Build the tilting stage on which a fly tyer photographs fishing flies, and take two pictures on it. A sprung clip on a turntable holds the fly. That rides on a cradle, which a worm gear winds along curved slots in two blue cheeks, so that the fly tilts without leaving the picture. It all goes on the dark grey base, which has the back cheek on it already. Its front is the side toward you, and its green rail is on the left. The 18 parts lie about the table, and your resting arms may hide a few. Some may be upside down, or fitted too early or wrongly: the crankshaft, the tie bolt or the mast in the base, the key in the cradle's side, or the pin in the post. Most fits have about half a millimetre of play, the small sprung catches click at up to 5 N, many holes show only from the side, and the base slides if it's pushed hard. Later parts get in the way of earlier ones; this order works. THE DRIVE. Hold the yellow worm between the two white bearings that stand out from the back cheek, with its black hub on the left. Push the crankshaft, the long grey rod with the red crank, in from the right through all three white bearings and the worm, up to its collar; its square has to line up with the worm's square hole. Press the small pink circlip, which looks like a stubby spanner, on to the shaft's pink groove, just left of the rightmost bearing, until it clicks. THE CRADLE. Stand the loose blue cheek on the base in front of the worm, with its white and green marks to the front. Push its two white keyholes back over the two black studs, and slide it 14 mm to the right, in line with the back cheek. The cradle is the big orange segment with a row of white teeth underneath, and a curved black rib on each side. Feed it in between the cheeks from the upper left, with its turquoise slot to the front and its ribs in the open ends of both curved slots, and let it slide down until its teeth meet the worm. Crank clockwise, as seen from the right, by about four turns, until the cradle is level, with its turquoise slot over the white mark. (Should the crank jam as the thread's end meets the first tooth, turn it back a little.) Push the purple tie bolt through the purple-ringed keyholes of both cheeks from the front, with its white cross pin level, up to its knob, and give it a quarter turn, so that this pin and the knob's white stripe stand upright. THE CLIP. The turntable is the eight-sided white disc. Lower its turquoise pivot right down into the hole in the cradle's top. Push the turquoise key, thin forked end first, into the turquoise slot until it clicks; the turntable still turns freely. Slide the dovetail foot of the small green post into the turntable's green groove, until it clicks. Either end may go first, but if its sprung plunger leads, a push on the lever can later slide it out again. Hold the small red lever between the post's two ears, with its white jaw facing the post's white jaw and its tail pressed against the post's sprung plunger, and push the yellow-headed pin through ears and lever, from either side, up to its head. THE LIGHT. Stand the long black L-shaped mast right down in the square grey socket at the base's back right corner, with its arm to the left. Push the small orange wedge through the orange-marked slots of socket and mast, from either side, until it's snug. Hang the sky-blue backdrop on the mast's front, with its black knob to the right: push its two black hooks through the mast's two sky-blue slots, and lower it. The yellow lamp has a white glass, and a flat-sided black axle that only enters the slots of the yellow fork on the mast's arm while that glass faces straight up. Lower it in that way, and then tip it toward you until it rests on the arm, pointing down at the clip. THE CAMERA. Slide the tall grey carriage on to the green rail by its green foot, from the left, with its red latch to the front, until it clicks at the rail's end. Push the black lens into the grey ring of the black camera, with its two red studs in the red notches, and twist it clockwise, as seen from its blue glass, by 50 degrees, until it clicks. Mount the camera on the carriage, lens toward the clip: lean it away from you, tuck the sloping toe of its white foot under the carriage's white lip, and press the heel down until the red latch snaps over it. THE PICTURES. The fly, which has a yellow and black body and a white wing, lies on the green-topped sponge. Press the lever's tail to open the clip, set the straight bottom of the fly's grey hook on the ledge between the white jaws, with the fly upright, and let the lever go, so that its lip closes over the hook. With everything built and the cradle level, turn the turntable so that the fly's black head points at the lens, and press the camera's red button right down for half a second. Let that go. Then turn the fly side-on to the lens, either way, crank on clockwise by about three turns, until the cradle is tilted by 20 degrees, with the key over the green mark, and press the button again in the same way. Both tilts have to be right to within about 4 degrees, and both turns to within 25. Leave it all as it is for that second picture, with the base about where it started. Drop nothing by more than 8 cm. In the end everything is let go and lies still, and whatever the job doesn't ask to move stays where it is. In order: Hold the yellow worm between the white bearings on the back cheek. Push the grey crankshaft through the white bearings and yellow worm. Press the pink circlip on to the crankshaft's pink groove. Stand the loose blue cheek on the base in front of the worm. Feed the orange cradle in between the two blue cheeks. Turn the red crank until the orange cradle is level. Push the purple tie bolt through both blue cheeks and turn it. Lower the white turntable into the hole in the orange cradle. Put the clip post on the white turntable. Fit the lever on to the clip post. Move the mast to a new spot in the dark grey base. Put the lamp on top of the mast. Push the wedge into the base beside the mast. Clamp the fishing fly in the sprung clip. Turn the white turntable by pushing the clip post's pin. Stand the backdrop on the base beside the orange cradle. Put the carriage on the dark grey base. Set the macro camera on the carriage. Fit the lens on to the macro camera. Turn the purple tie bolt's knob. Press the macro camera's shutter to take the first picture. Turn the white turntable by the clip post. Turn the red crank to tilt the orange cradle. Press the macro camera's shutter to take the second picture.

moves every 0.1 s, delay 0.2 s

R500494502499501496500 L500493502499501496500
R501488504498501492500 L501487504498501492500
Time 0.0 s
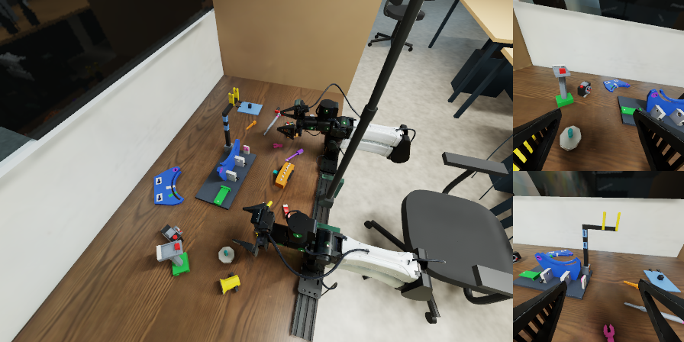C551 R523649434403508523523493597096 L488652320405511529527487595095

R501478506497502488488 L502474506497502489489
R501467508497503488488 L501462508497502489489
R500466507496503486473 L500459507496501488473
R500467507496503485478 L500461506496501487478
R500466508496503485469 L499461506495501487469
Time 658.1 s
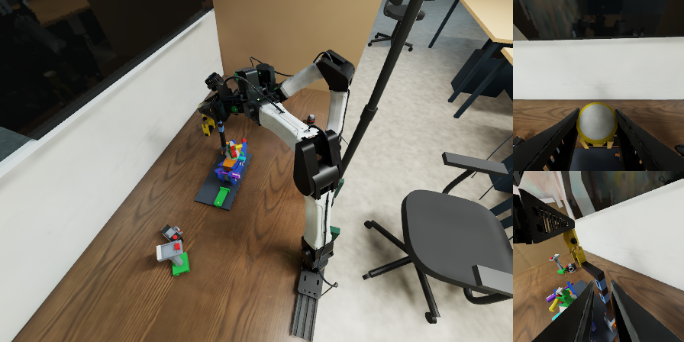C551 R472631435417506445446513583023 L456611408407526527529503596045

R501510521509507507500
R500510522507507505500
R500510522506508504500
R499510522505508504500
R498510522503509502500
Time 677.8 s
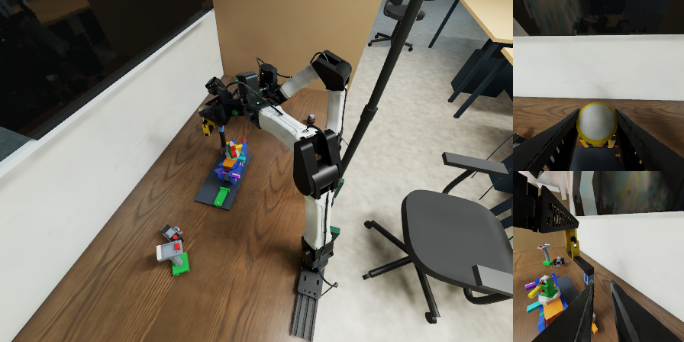C551 R473632440414502448448491585023 L456614408407525526527502596045

L500498500
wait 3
L500500499
hold
L500501499
L501502499
L501503499
L501504499
L501505499
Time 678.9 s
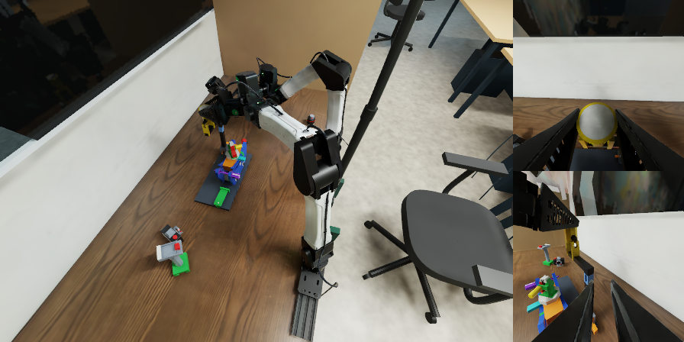C551 R473632440414502448448491585023 L456613408407525526527501596045

L501507498
L501508498
L501510498
L501510498
L501511498
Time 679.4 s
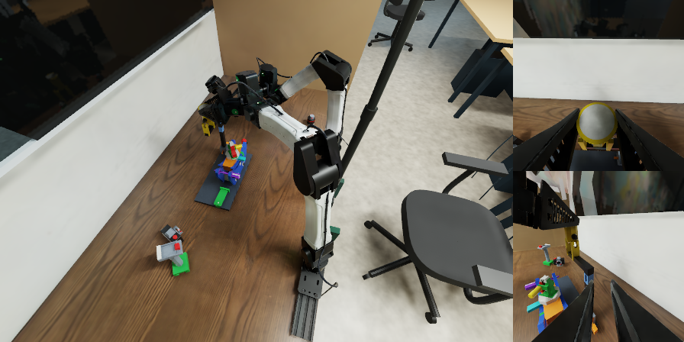C551 R473632440414502448448491585023 L456612408406524526527500596045

L501511498497500499490
L501511497497500499490
L501509498
L501505498
L501505498
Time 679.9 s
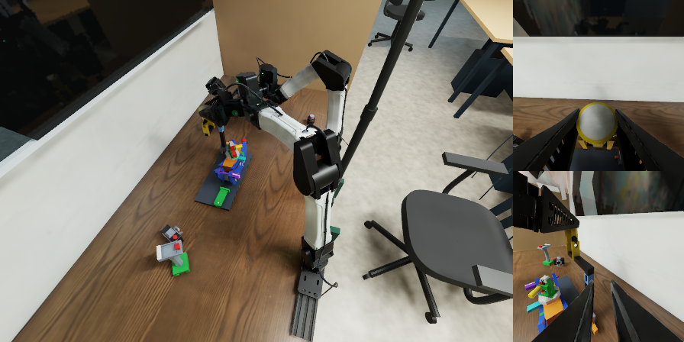C551 R473632440414502448448491585023 L456614408406524526527501596045

L501505499
L501505499
L500505499
L500504499
L499504500
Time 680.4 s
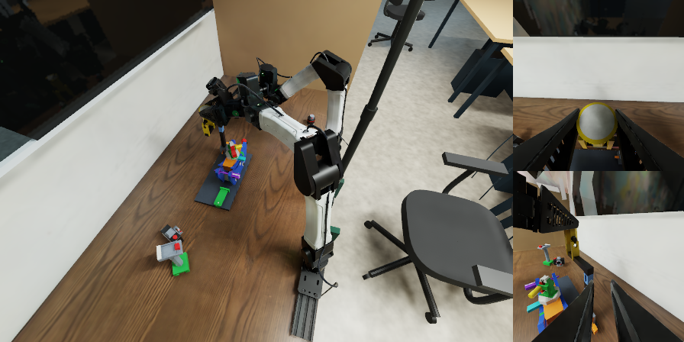C551 R473632440414502448448491585023 L456614408406524526527501596045

L499504500
L499504500
L499504500
L499504500
L499504500
L500503500
L500504500
L500504500
L499503500500500499490
L500502499502500498490
L500500500503500498490
L500499500504500498490
L500499500505500498490
L500498500506501498490
L500497500507501498490
L500497499507501498490
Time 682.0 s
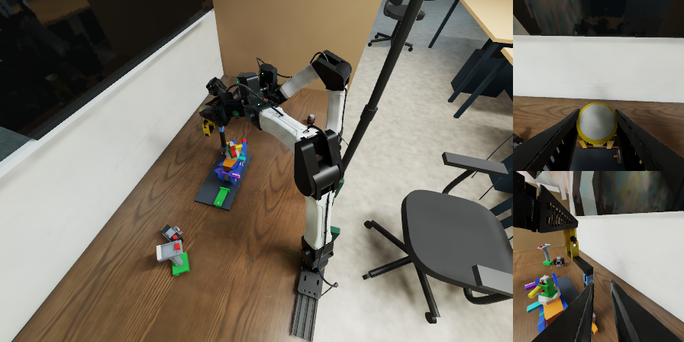C551 R473632440414502448448491585023 L457614407407524526527499596045

L499497499506500498490
L499497499505500498490
L499497499504501498490
L498496499504501499490
L498496499504501499490
